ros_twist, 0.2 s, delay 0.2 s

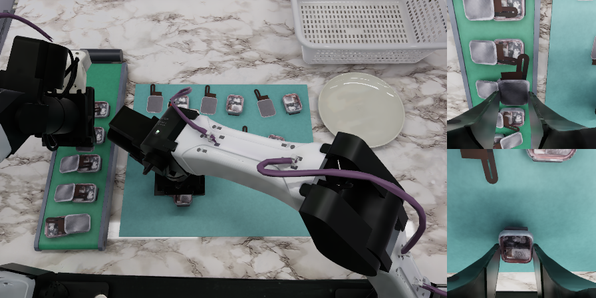R 210 81 32, 22 1 -98, 5 -100 0, 38. L 287 264 107, 46 1 -89, 1 -100 0, 34. Camera 7 3 704, 40 0 -92, 2 -100 1

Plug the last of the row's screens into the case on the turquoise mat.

right_twist: {linear: {x: 0.000, y: -0.002, z: 0.003}, angular: {x: -0.01, y: 0.01, z: 0.00}}
right_gripper: {position: 0.028}
left_twist: {linear: {x: 0.000, y: 0.000, z: 0.000}, angular: {x: 0.00, y: 0.00, z: 0.00}}
left_gripper: {position: 0.023}
